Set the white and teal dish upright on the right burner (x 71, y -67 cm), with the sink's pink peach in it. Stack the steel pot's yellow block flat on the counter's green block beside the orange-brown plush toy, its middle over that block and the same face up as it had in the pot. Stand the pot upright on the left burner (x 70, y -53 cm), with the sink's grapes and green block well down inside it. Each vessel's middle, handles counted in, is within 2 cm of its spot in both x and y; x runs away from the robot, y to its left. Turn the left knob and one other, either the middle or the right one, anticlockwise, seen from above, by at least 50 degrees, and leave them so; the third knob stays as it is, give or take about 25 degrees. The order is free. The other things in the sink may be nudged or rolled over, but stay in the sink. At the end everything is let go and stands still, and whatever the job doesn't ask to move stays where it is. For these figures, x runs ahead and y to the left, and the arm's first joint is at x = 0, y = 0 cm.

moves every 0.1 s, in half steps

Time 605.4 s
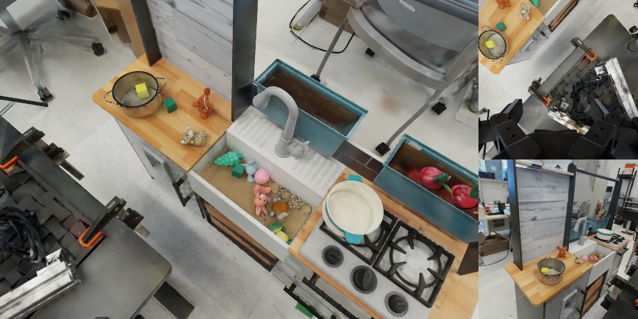C564 R413569313500600502511502401085

R510510501500506500468
R520522503503512501468
R548550508505528504469
R568572510506540506483
R587596513507552508500
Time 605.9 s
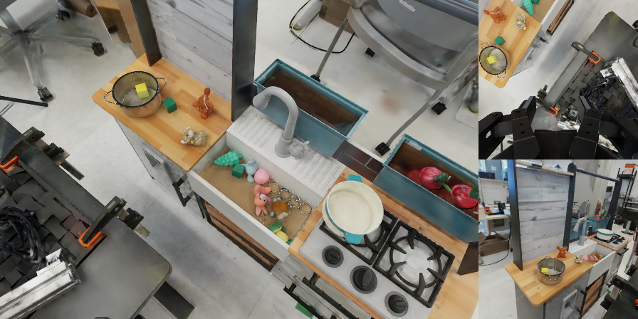C564 R422577315499600505492505400052

R592604513508554509500
R596608513509556511500
R597606514507558512500
R595606514507558512500
R595608514505558513500
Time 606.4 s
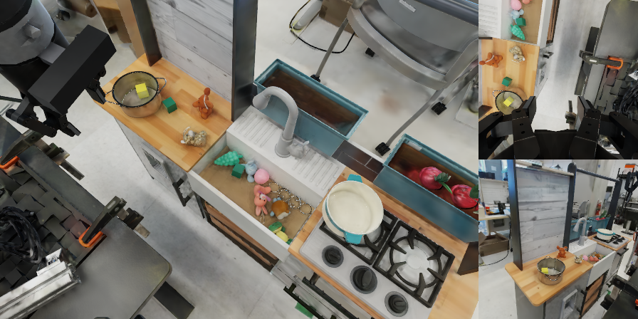C564 R445600318495599512450509414052

R595608514505556513500
R596608515504556516500
R596606515506556515500
R596606513504556516500
R596604513504556516500
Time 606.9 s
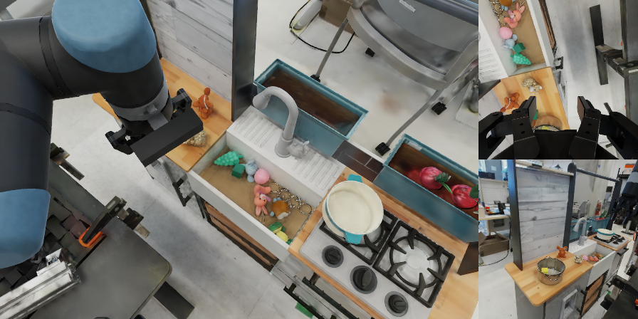C564 R467623321492598519418504444052

R597604514504556519500
R597604514504556519500
R597606514504556519500
R596606513502556520500
R596606515503556521500
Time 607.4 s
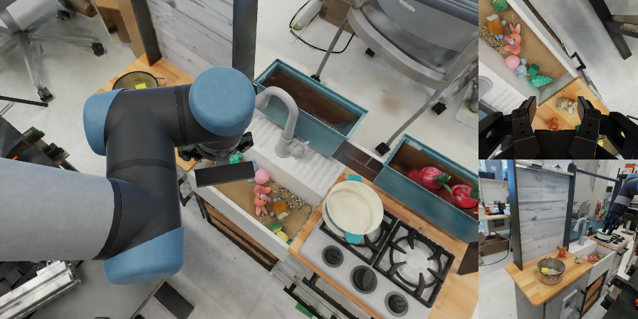C564 R487644325489596526402494480052

R596606513501556522500
R596606513503554521500
R596606513501554522500
R596606515502554524500
R590600514499552523500
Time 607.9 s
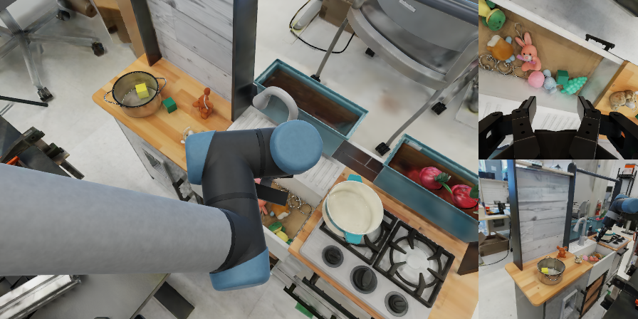C564 R512669329485593533406476525052

R582596511499548523500
R557572507499534519500
R537552505501522513500
R513524499501510506500
R503514498
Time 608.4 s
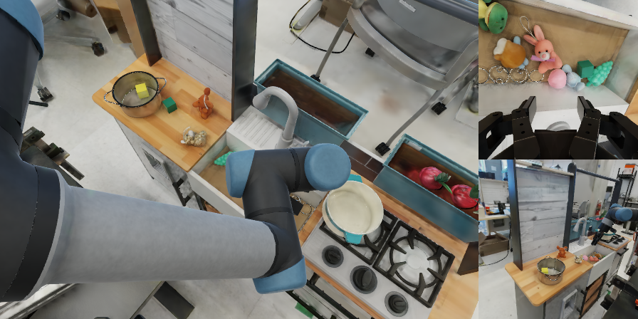C564 R523680330483592536416467544052

R496506497
R495506498
R495506498
R496504500
hold
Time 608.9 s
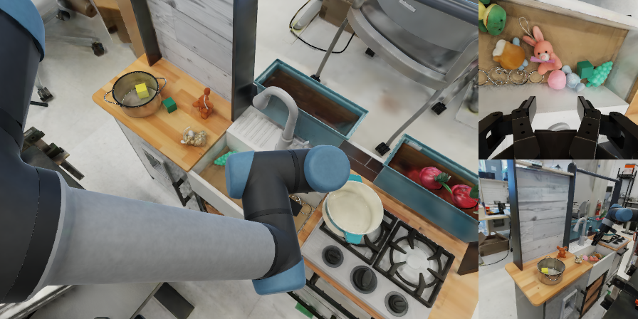C564 R522681330483591537417467544052

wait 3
R496514505
R493526508
R486556519
R480578530
R478590535
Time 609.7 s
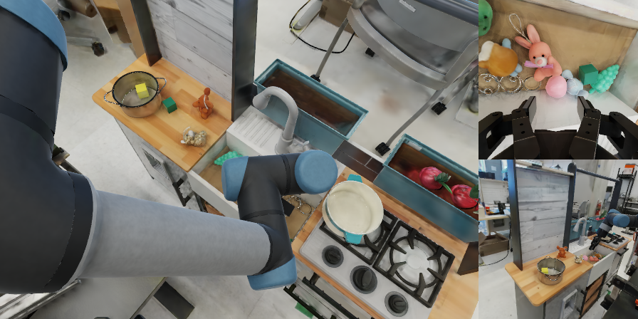C564 R520689333483591537417466544052

R481584536
R488558527
R493540520
R498524513
R498522513
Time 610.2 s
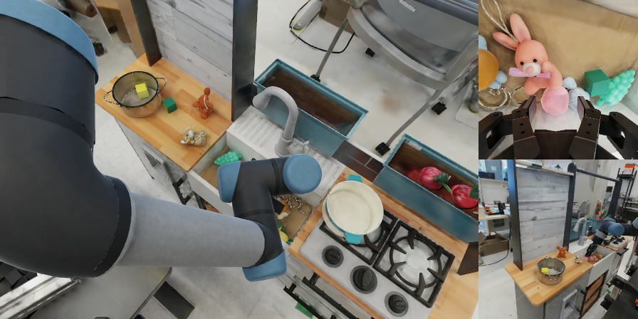C564 R517703338482591537417466544052

R498520513
R498518513
R500510509
R501502506
R502498503
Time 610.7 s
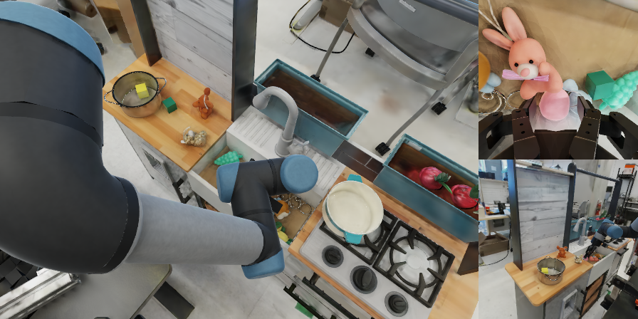C564 R516706339482591537417466544052

R502498503
R502498503
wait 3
R503500501498500501460
R503500501498500501460
R500500500500500500460
R497500499500500500464
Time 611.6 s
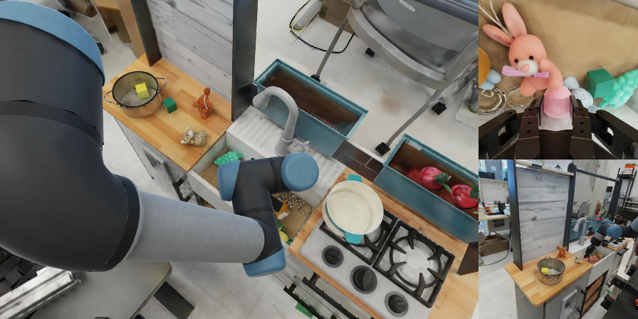C564 R517706340483591537417466544031

R498488497500500500469
R498474497498500501469
R497444490500500500469
R499418487
R510400469496500497490
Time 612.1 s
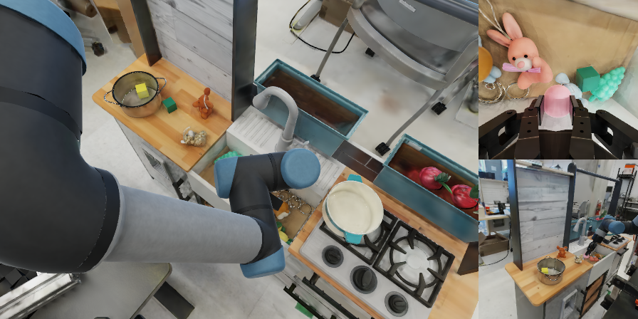C564 R516697338482591536417466544031

R522398458491500496490
R538394437486500492490
R549390427483500491490
R559386421482500489490
R563386424481500490490
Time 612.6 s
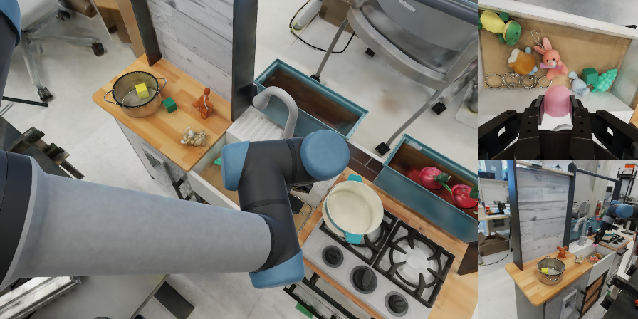C564 R524675325487596526415476547031

R571386430482500489490
R579388436481500490490
R597402439482500489490
R607414442480500488490
R620432444482502487490
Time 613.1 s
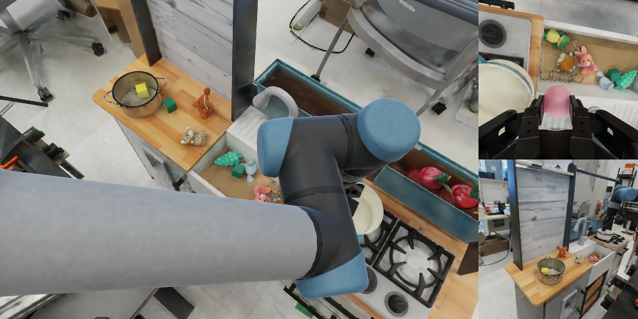C564 R544654311495599512414490549030

R619446447481502490490
R604472453484502493490
R586488461488500495490
R548514475492500498490
R526526485
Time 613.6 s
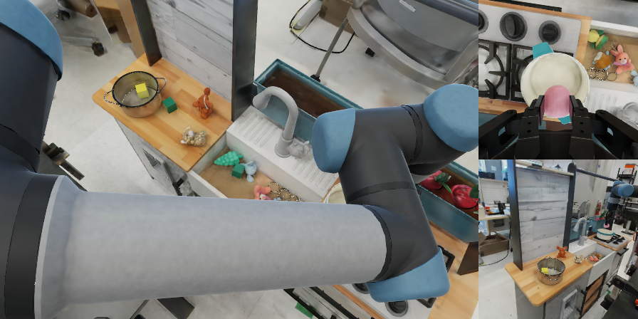C564 R563649304501600503414499550030

R505524493
R504510495
R502500495
R500500496
R500500496
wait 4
R500516500
R500532500
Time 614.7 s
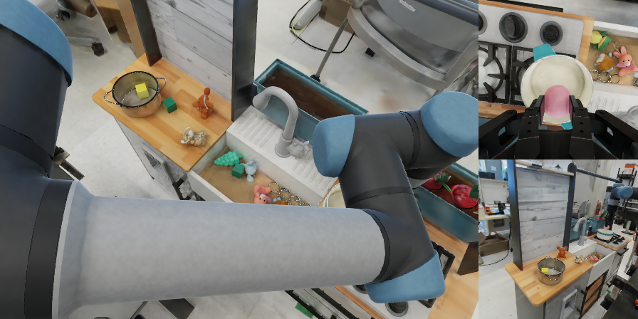C564 R564652303500600502414499551030

R502562499
R500580500501500497490
R500574500
R498554501
R500536500
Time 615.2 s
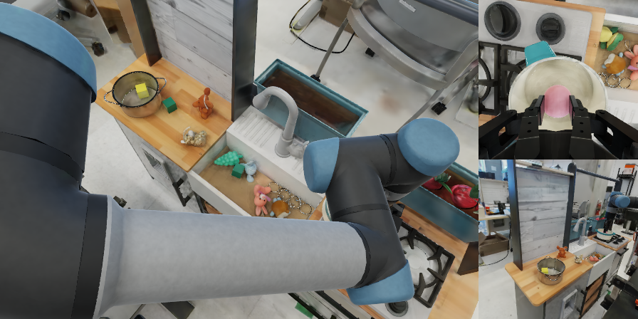C564 R564666303502600502414500551030

R500532500
R500518500
R500508500
hold
hold
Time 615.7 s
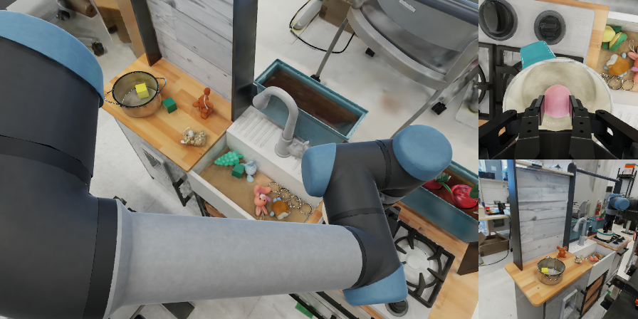C564 R564669303501600502414500551030

R500500500500500500519
R500500500500500500519
R498500501500500500519
R500500500500500500513
R500488500
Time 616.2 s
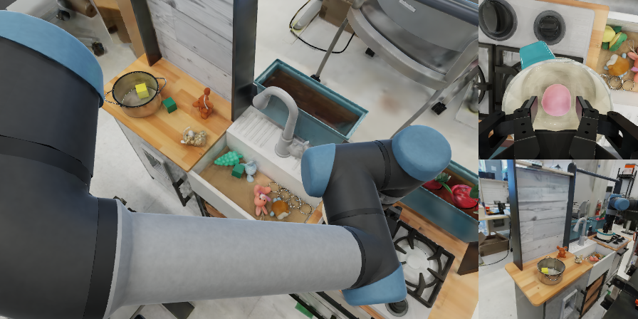C564 R564670303501600502414500551049

R501472502
R497440502
R495412503
R473392508507500496500
R451392516511500491500
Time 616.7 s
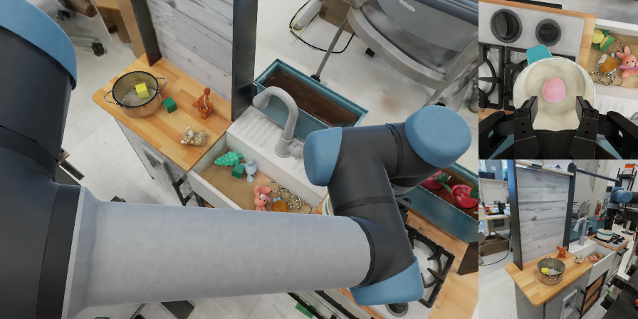C564 R563658303501600503414500551049

R433404519516500488500
R433414519516500488500
R446440514514500492500
R465454511510500494500
R486476503
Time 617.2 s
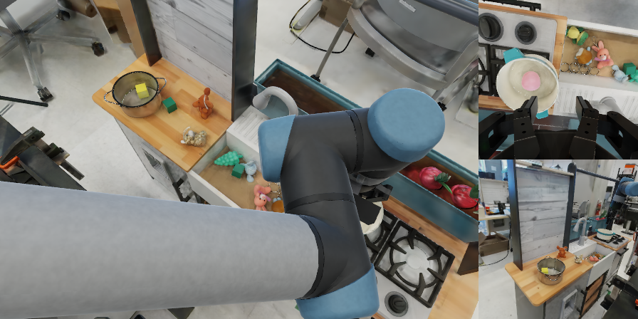C564 R549643307507599514414499551049

R497482502
R502488499
R503488501
R500490500
R501490502
R501492502
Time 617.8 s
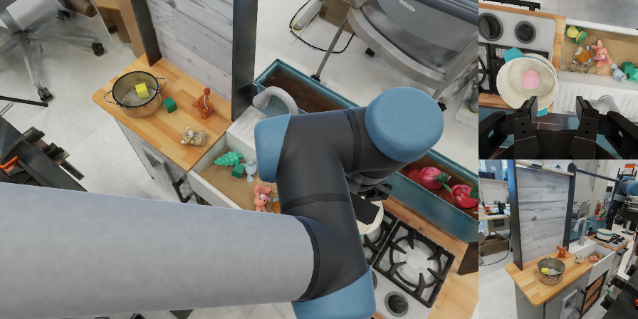C564 R548642307508599515414499551049

R501494502
hold
hold
hold
hold
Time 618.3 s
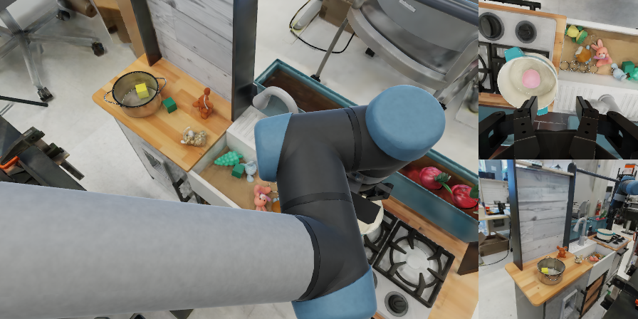C564 R549642307508599515414500551049

R501516502500500500477
R503530505500500500477
R506568510500502500478
R506598515498502501493
R508608514
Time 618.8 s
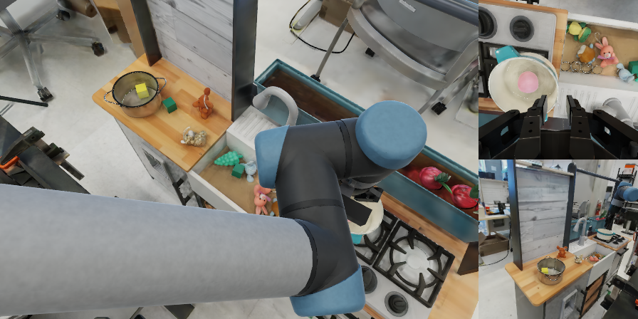C564 R550652309509599514414500551026

R507596512
R505572509
R502556508
R501542506
R500540504
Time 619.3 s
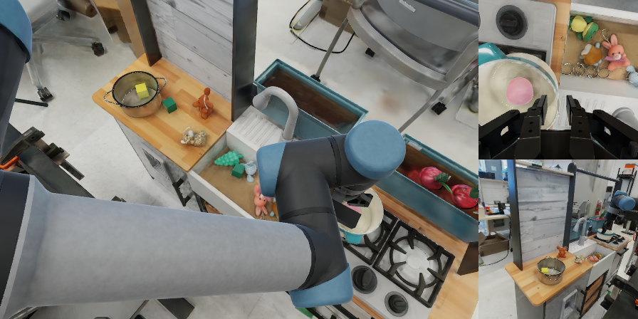C564 R551664310509599514414500551026

R499530503
R498520501
R498512501
R498512501
R498508501
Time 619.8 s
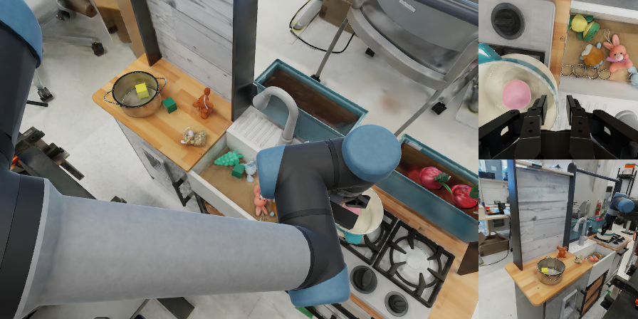C564 R551667311508599514414500551026

R500504500
hold
hold
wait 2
R500500500500500500474
R500500500500500500474
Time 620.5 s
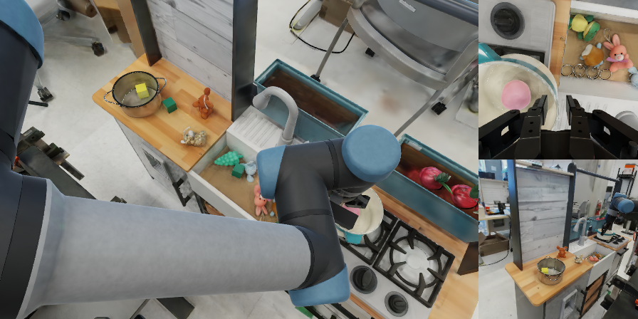C564 R551667311508599514414500551025

R500500500500500500475
R500500500500500500490
R499500498500500500494
R499500498500500500494
R499488498500500500494
R499476498
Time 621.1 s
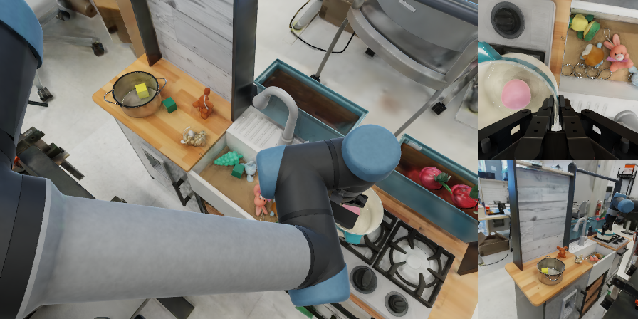C564 R551667311509599514414500551005

R507450492
R516430484
R541438466500496500495
R558456452
R577474436501494497495
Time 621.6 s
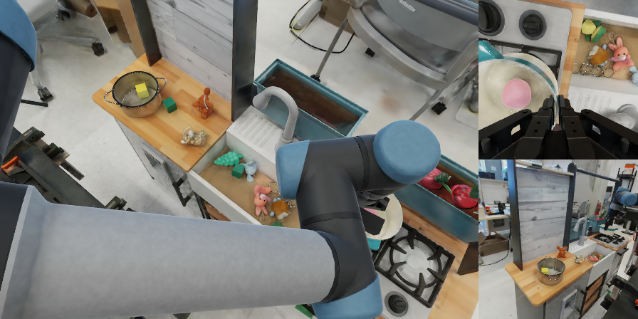C564 R558657305508599514413500550005

R582480429501494497495
R569488439502492499495
R552494453500494500495
R555500455500492500495
R573506446500490500495
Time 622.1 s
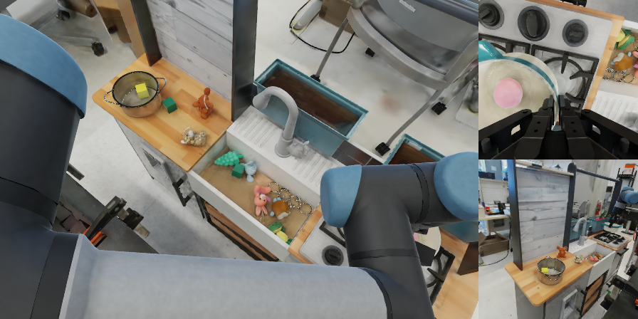C564 R573655293508599515410500545005

R587512435500488500495
R586516433500488500495
R562522451500492500495
R536528471
R510520490
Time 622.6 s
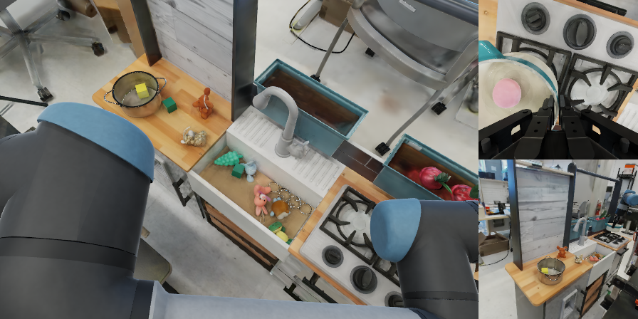C564 R587660283507599515408500539005

R506508494
hold
hold
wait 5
R499510498
R499520498
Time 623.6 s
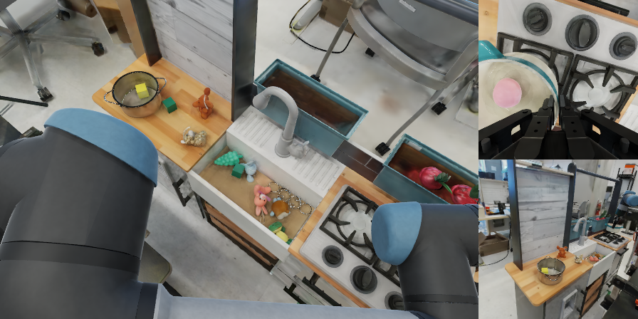C564 R587661282507599515408500539005

R499528498
R500528500
R500524500
R500522500
R500514500
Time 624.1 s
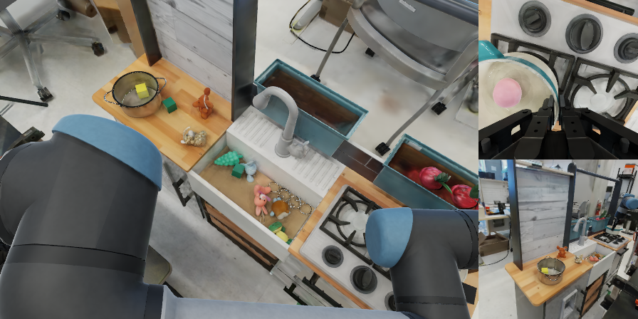C564 R587666282506599515408500539005

R500508500
hold
hold
R500502500500500500527
R500502500500500500527
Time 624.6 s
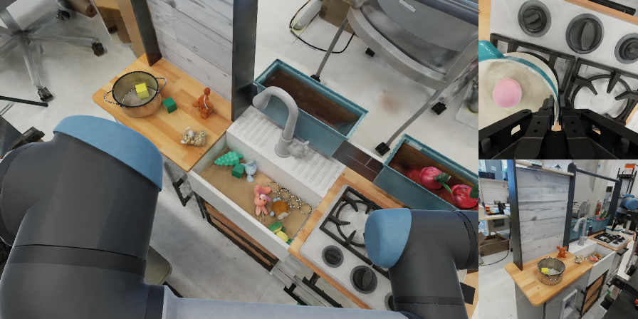C564 R587666282507599515408500539005

R500500500500500500527
R500500500500500500516
R499484498
R497468495
R491440489
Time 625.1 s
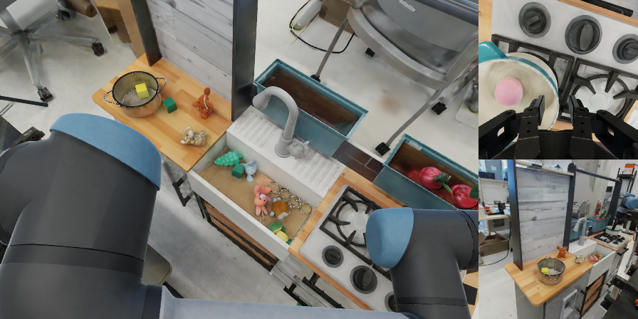C564 R587664282506599515408500539032

R488420484
R476434474495502503500
R465460469491506505500
R446498457485508506500
R435510449485508506500
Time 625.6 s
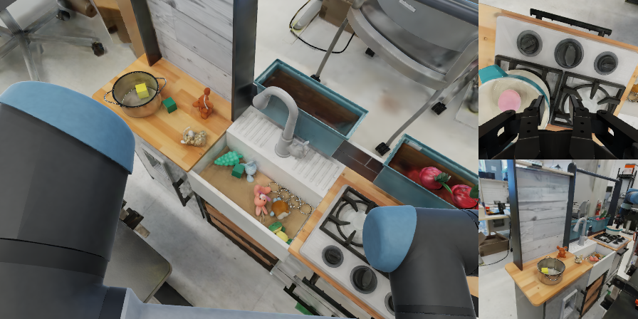C564 R578658275503600509409499542032

R439536449484508504500
R448552456485508506500
R471566473488508502500
R483564482492504502500
R496554493
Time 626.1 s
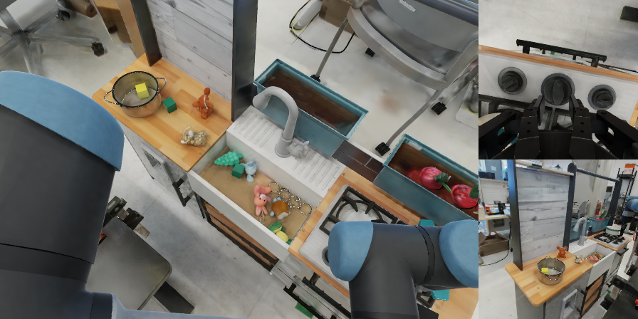C564 R570671268500600500411500546032

R496544497
R500532500
R500528500
R501516502
R501506502
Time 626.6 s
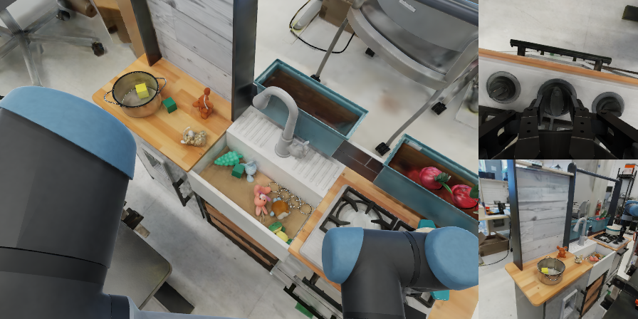C564 R569678268500600500411500546032

hold
hold
R500500500500500500488
R500500500500500500488
R500500500500486500489
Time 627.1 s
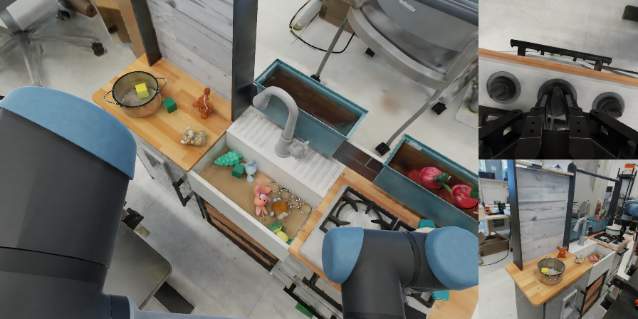C564 R569678267500600500411500546020

R500500500500472500500
R500500500500440500500
R500500500500418500500
R501500497500400500500
R501500497500400500500
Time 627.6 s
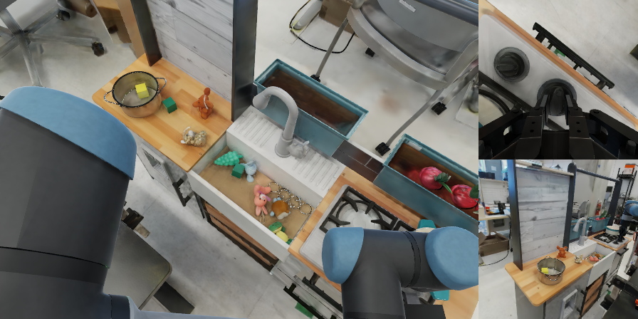C564 R569678267500600500400500493020

R501500497500398500500
R501500497500398500500
R501500497500400500500
R501500497500402500500
R501500497500424500500
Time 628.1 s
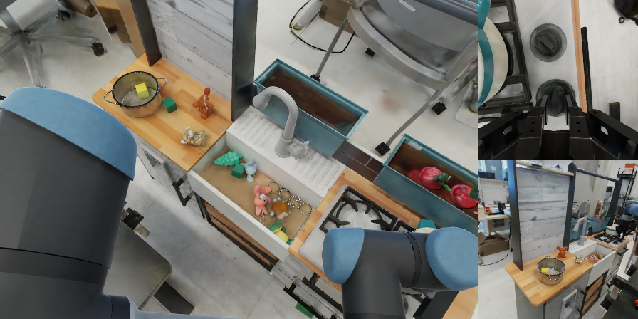C564 R570678267500600500434500425020

R501500497500444500500
R502500499500476500500
R502500499500490500500
hold
hold
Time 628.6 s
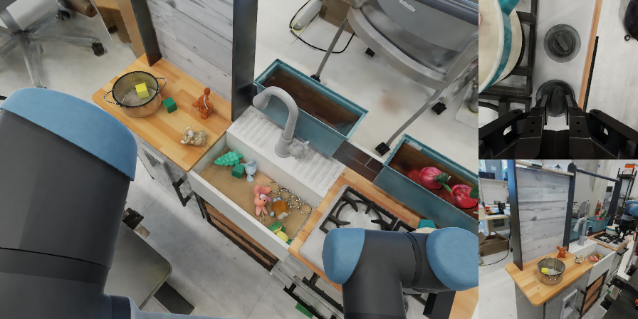C564 R570678267500600500447500415020

hold
R499500498500500500506
R499500498500500500506
R499484498500500500505
R500468500
R484448513
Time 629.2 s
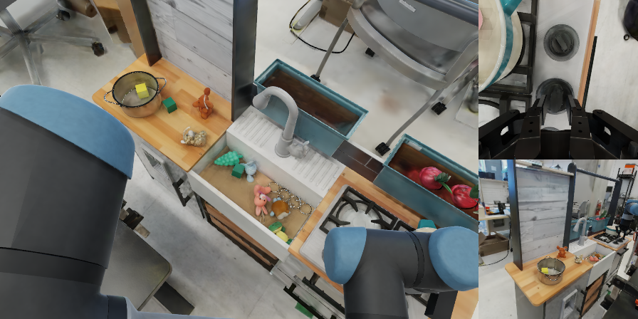C564 R570676267500600500447500415026

R471440526
R441450551500504500500
R425466567499506498500
R432500563501506497500
R452522545501504497500
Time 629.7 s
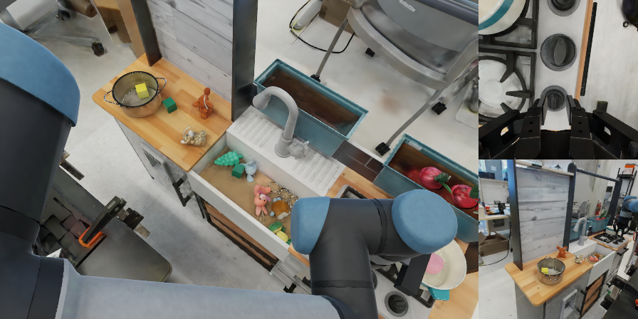C564 R557670277499600500445499416026

R480532522
R491530512
R500526504
R499524503
R499514503
